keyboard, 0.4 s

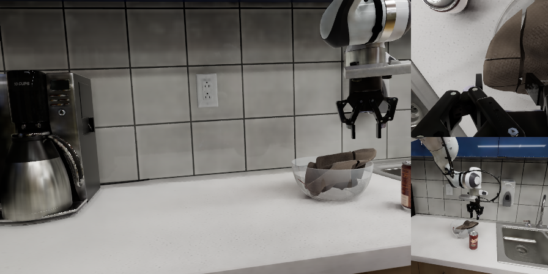R 417 88 731, 2 100 1, -95 2 31, 55. Camera 244, 0 10 100, 100 5 0

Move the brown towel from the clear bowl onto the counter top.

-
